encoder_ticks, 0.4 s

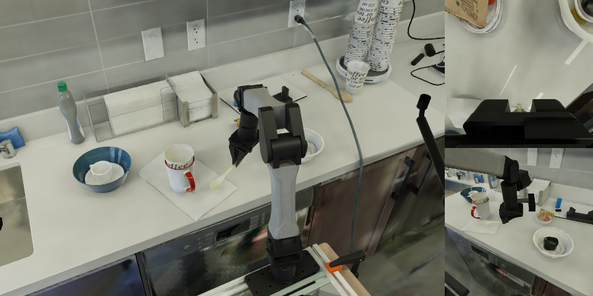R joints -13 107 89 -64 -3 49, 351 -39 55, 13 3 -99, -87 -47 -13, 8. Camera -475 401 921, 68 -33 -65, -44 -90 -1
1895,3269,3056,1315,2009,2601,8

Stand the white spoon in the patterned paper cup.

1940,3088,2911,1446,2034,2501,0
